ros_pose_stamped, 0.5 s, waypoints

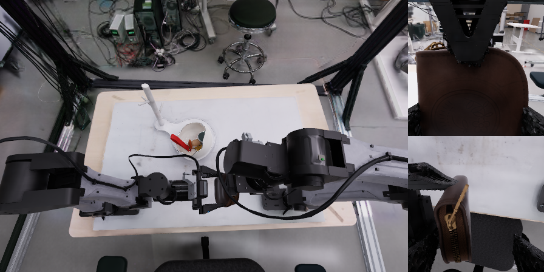R 19 -109 211, -1 27 -96, -1 -96 -27, 74. L 17 -70 162, 0 -100 -3, -100 0 0, 78. Camera -70 -19 737, 40 0 -92, -3 -100 -1
right_pose: {position: {x: 0.0188, y: -0.1093, z: 0.2112}, orientation: {x: -0.991, y: 0.003, z: 0.005, w: 0.134}}
right_gripper: {position: 0.0736}
left_pose: {position: {x: 0.0172, y: -0.0701, z: 0.1619}, orientation: {x: 0.506, y: -0.507, z: 0.492, w: 0.495}}
left_gripper: {position: 0.0778}

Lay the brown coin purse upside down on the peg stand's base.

right_pose: {position: {x: 0.0191, y: -0.0844, z: 0.1876}, orientation: {x: -0.985, y: -0.001, z: 0.000, w: 0.170}}
right_gripper: {position: 0.0319}
left_pose: {position: {x: 0.0176, y: -0.0701, z: 0.1617}, orientation: {x: 0.507, y: -0.506, z: 0.492, w: 0.494}}
left_gripper: {position: 0.0718}
